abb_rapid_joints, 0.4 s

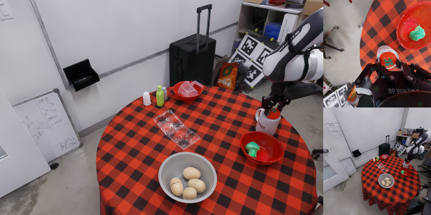R joints -23 43 -11 -110 15 151 -18, 505 -334 109, -1 2 -100, 43 90 1, 57. Camera 288 468 721, 60 -50 -63, -67 -74 -4
MoveAbsJ [-22.6,43.4,-10.8,-110.2,14.7,151.4,-18.1], vmax, fine, tool0;
g_MoveTo 57.0;

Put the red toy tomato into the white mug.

MoveAbsJ [-22.8,43.7,-10.6,-110.1,15.0,152.6,-17.3], vmax, fine, tool0;
g_MoveTo 17.5;
